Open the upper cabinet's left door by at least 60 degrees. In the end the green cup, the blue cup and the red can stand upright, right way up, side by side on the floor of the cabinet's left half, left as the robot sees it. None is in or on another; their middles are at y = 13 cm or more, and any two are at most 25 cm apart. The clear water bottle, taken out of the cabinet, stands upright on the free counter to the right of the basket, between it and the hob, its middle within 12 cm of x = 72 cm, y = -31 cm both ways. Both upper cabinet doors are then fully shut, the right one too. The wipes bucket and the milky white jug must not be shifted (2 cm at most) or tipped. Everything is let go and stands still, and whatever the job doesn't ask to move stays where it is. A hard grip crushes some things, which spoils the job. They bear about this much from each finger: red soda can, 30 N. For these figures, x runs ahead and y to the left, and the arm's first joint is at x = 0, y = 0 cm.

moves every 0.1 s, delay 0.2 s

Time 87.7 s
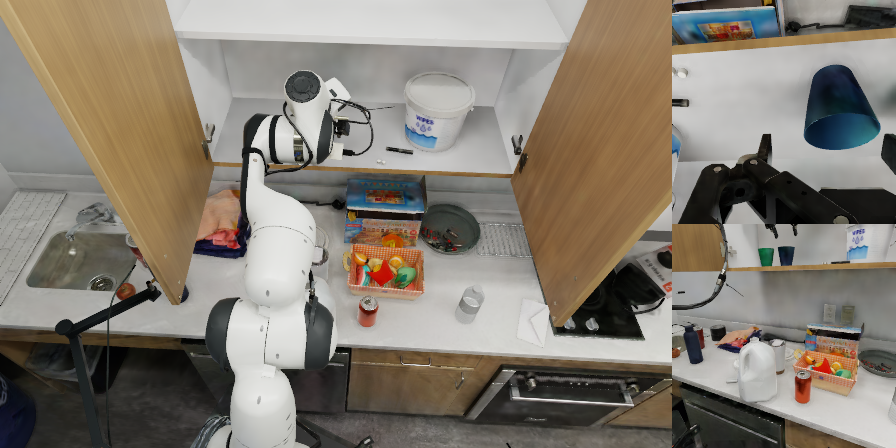C550 R495689478510581557401500516088e473670326

R531563432502508501500
R527579449502506501500
R522590465502505500500
R519592475503503500500
R518590480503503500500
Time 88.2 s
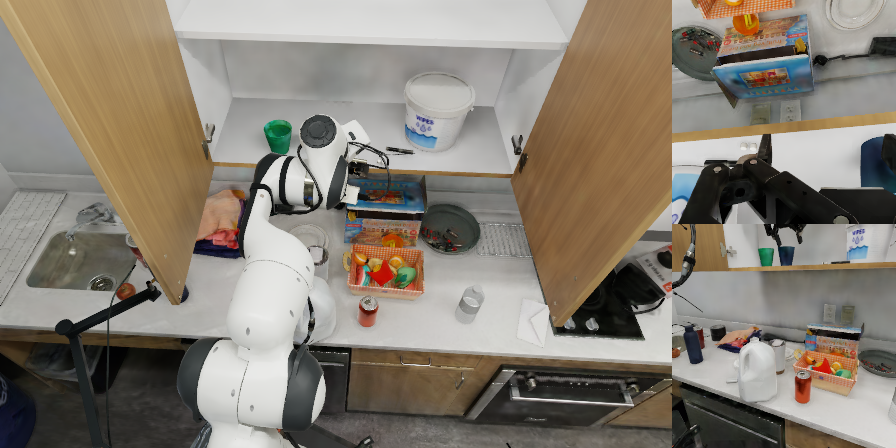C550 R506708457514583554403501525088e470663307

R519587482503503500500
R520585483503503500500
R522584485503503500500
R522583480504503500500
R522582476504504500500
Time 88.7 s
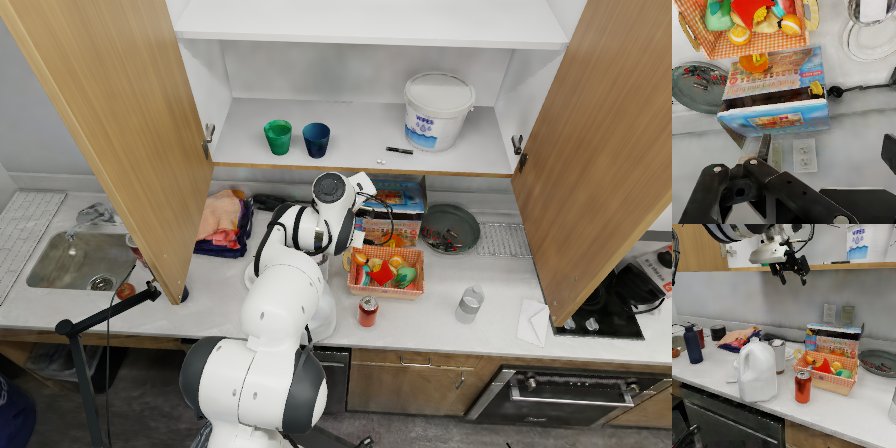C550 R512742453515584552404500528088e471664309

R521579466504504500500
R519575458503505499500
R518569449503506499500
R517565442504507499500
R515559437504507499500
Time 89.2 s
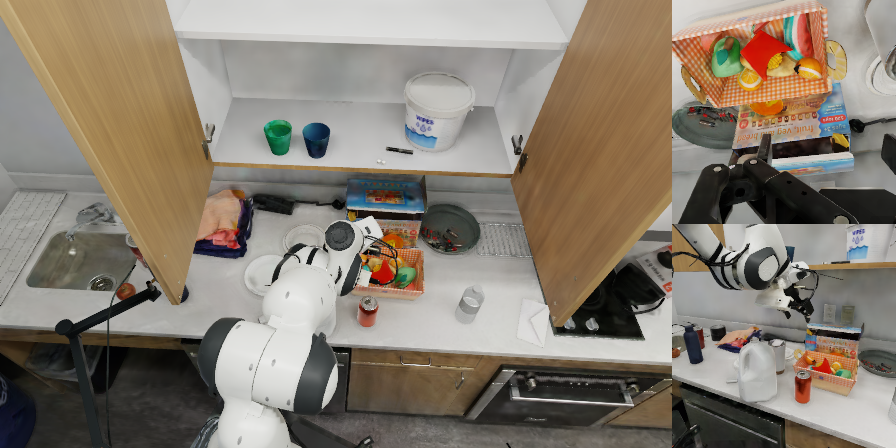C550 R519773443517584551405500532088e475666316

R514554435504507498500
R512544441503507498500
R510536449503506498500
R508523462503505498500
R506514472504504498500
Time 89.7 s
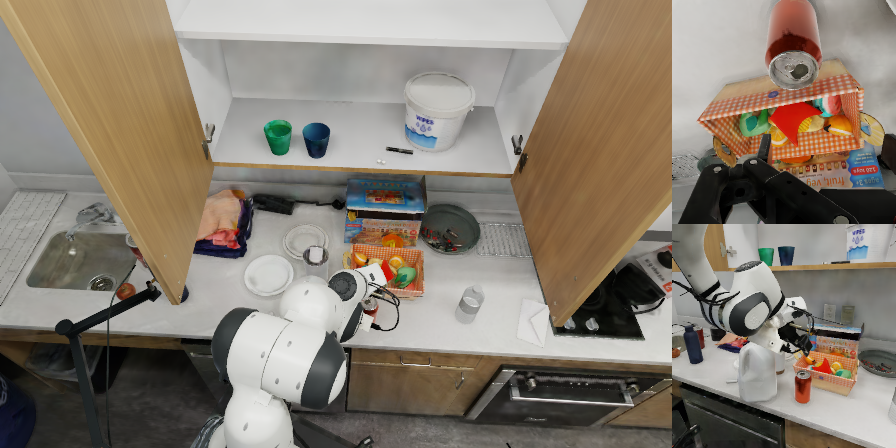C550 R523795423521584549408500539088e479667320

R506505481504503498500
R505500487504502499500
R504497490504502499500
R503495492504502499500
R501495493504502499500
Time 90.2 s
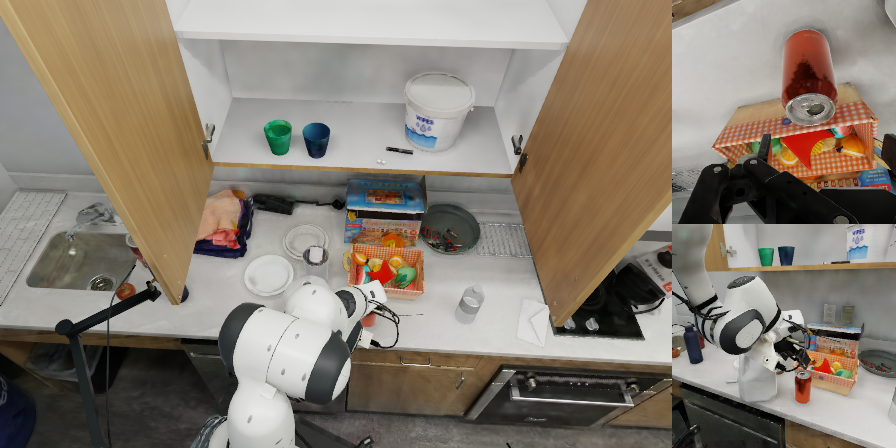C550 R525800418522584549409500541088e480668322

R499496493504502499500
R499496493503502500500
R500497494
R501496496
R500496499
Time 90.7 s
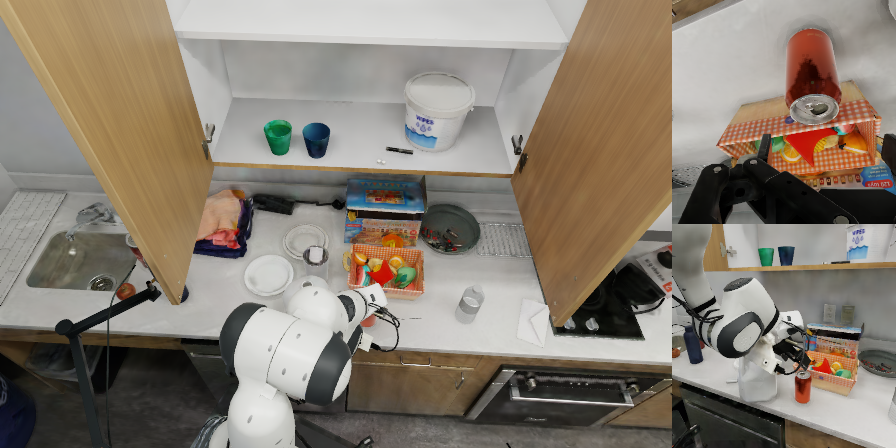C550 R525800416523583551409500542088e480668321

R499496500
R498496500
R499498500
hold
hold
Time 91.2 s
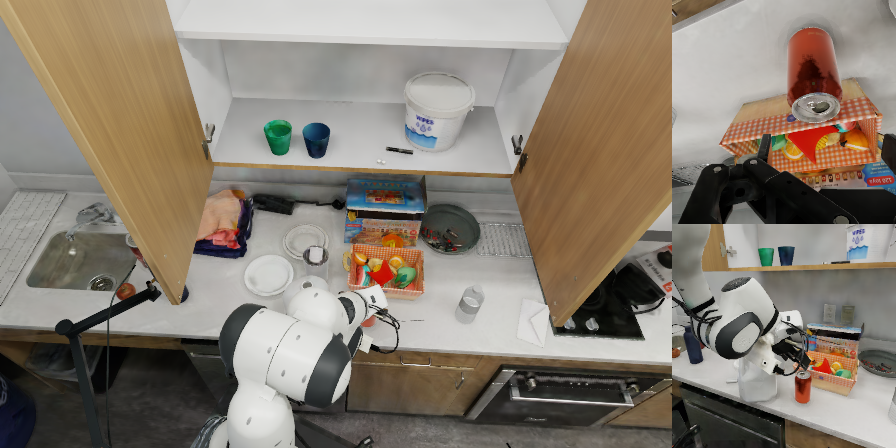C550 R525799416524582552409499542088e480668321

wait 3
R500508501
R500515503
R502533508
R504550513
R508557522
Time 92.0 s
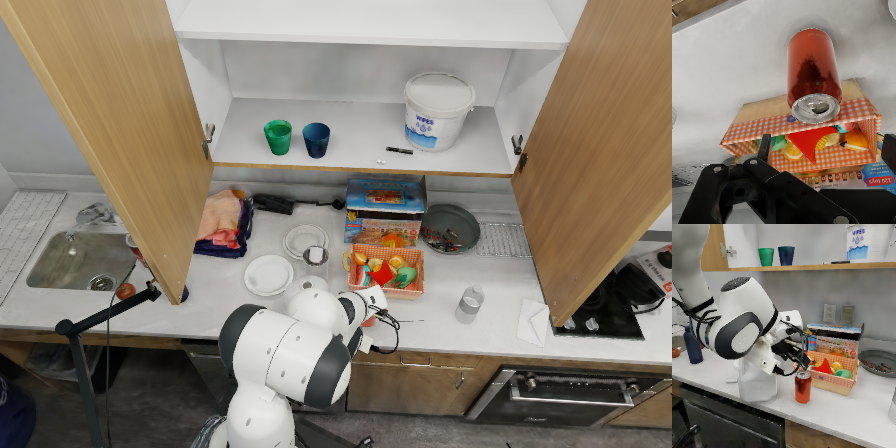C550 R524800415523583551409499542087e482669323

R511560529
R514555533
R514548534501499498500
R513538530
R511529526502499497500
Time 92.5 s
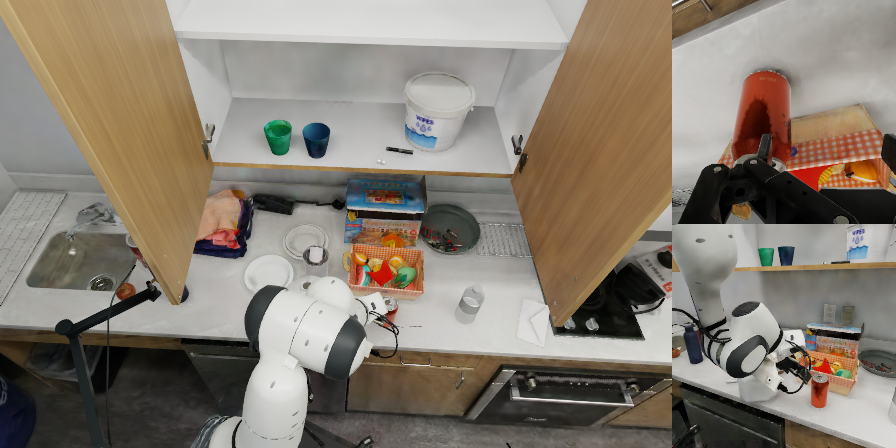C550 R526817420522584550409499542087e488677336

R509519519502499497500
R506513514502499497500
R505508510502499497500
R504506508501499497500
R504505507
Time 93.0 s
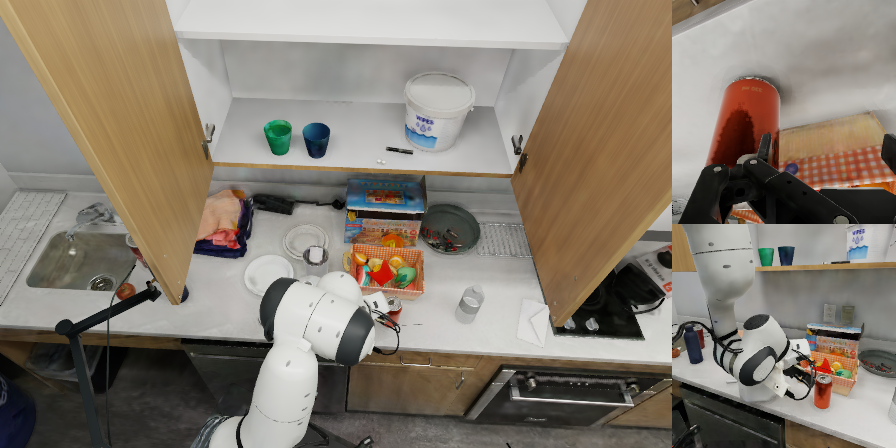C550 R528823425522583551409498542087e492684344

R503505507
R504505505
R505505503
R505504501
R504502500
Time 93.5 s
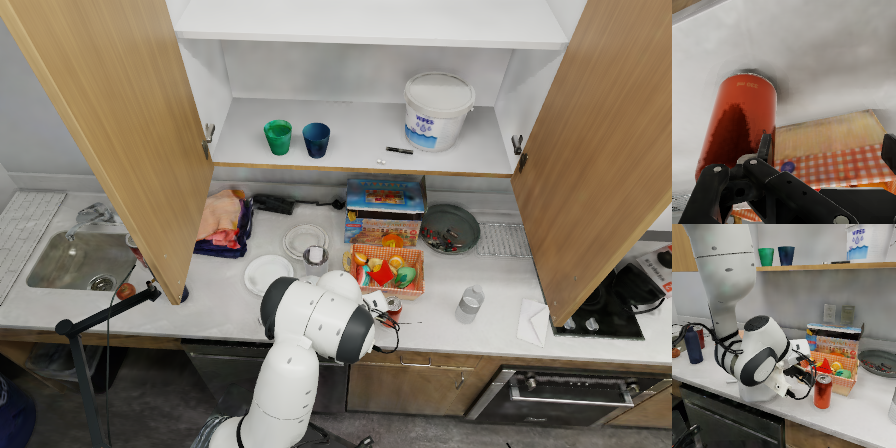C550 R528824426523583551409499541087e492685345

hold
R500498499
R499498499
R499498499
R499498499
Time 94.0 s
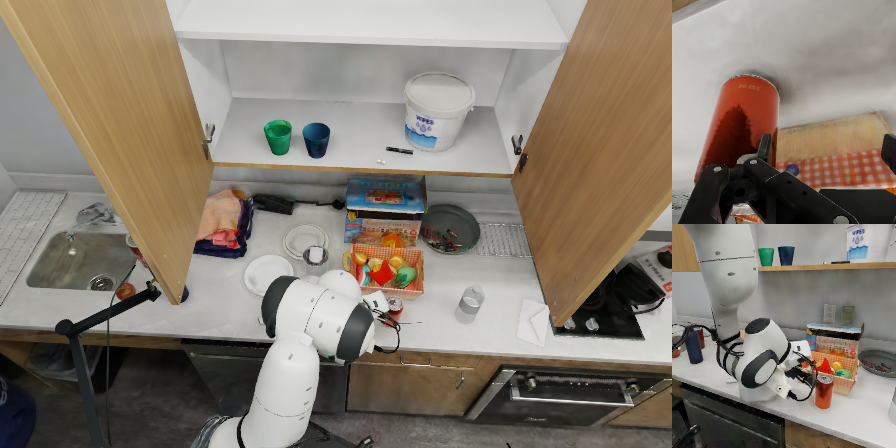C550 R529825427524582551409500541087e492686347

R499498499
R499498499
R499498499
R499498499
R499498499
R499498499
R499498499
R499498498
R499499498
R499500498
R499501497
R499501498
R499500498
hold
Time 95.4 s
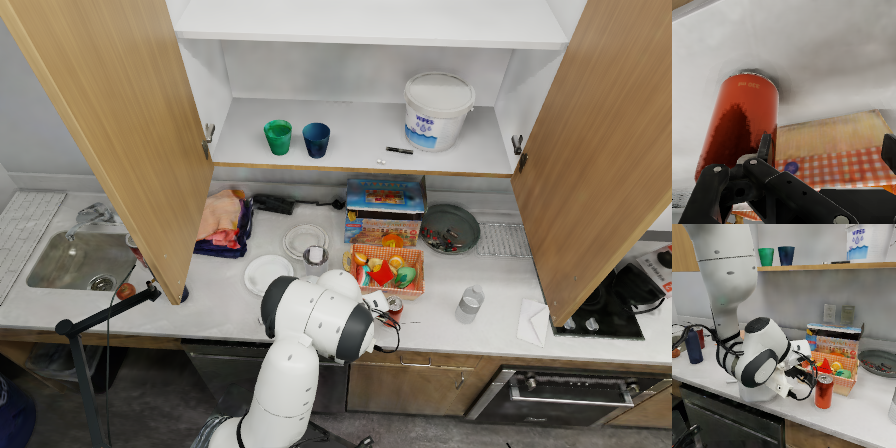C550 R529824427524582551409500541087e492686346

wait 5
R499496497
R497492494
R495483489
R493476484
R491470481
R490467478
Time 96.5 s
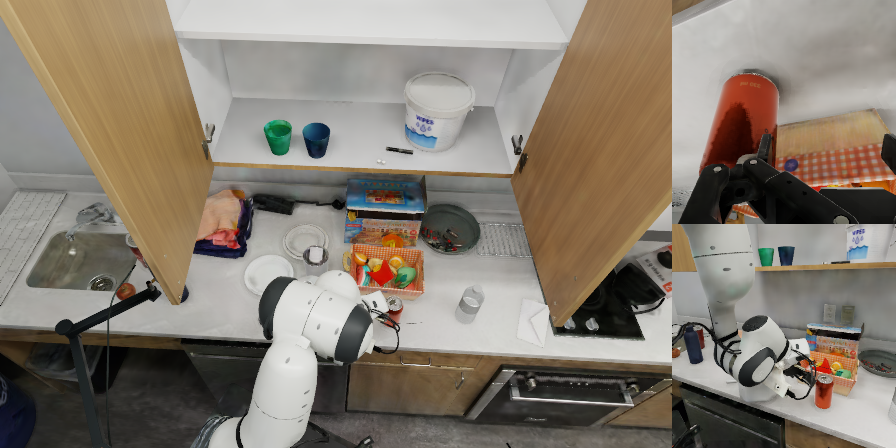C550 R528821425524582552409500541087e490683343

R497463478500502501500
R504461478500503501500
R522461482500506501500
R538463487501509500500
R543468492501509500500
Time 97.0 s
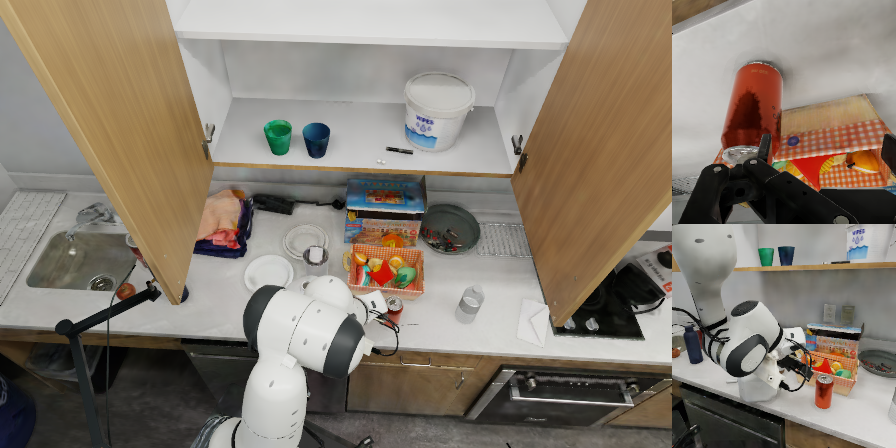C550 R528809419525582552410500543087e486675333

R542474495501509500500
R531483499501506501500
R523488503501505501500
R514494505
R508498506
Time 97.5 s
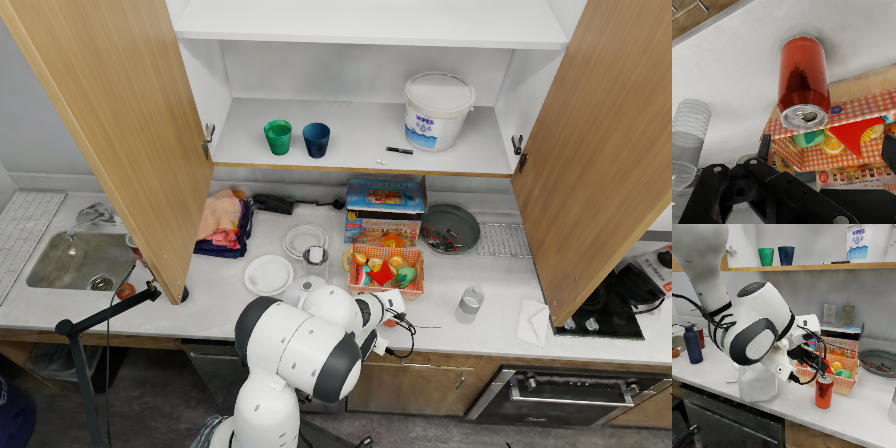C550 R541799415531581550415500552087e485670324

R505500506
R505500505
R505500505
R505500505
R505500505
R504501504
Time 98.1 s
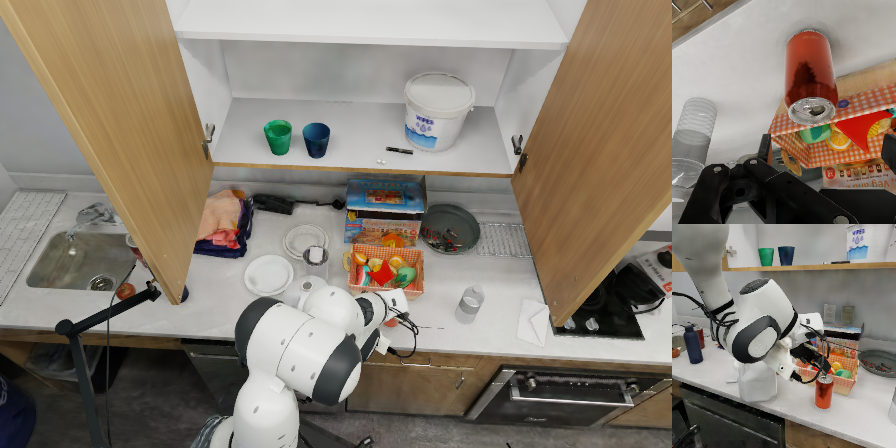C550 R542799415531581550415500553087e485670324

R502502503
R501503502
R500503501
R499503501
R499502501
